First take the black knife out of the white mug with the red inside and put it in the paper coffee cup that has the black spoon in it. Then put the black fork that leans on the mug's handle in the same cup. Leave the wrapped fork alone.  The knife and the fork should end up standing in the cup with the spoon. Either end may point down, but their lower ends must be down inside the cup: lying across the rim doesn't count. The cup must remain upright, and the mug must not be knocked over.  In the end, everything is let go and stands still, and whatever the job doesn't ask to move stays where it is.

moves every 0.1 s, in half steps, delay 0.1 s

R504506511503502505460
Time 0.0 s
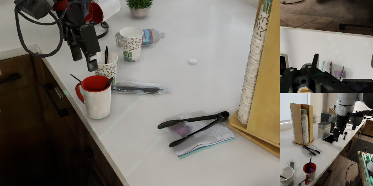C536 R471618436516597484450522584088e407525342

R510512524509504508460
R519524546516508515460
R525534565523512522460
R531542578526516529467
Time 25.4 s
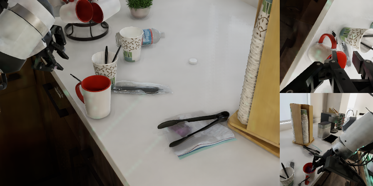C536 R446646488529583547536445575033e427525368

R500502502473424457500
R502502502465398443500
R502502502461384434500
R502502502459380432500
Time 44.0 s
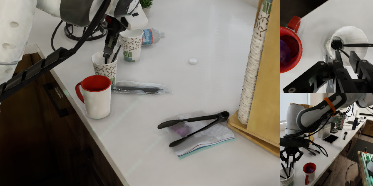C536 R474655517473593524514479597023e465548395

R497498504
R497498504
R497498504
hold
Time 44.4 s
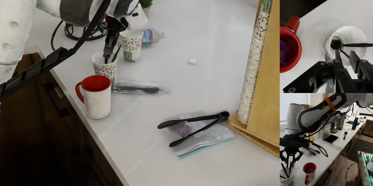C536 R474655518473593525514479597023e465548394

R500486500
R503474496
R507450493
R510430488
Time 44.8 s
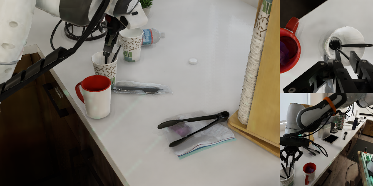C536 R474653518473593526515478596023e465547394

R511412482498498502522
R514398478496498501522
R514402478496496501520
R513408482496496501510
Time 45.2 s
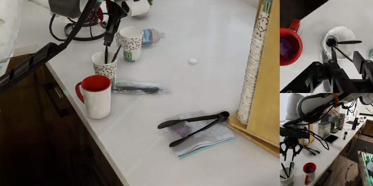C536 R476641517473593526516477596039e462543390

R510432488
R508450491
R505472495
R505486497
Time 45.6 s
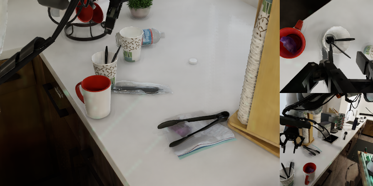C536 R477631515474593526516478596045e459539387

R504494499
R502494500
R504494503
R501496504
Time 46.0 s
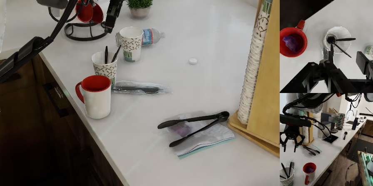C536 R477630514473593525515479597045e459539387

R501500506
R499504506
R499506506
R499504504
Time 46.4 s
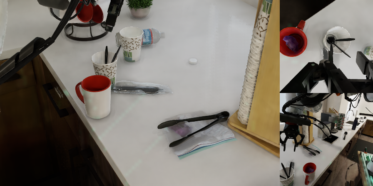C536 R477629514472593524514479597045e459539387

hold
hold
hold
hold
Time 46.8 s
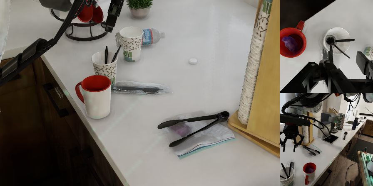C536 R477630515472593524515479597045e460540387

hold
hold
hold
hold
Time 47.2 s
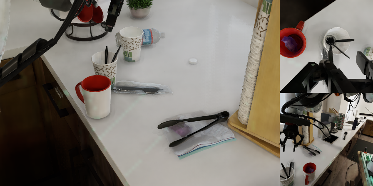C536 R477629515472593524515479597045e460540387

hold
hold
hold
hold
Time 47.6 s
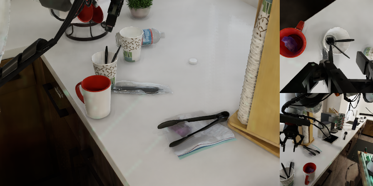C536 R477629515472593524515479597045e460540387

hold
hold
hold
hold
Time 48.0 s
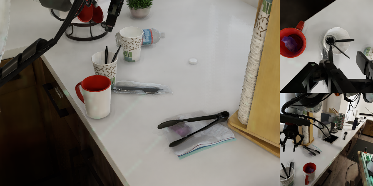C536 R477629515472593524515479597045e460540387

done
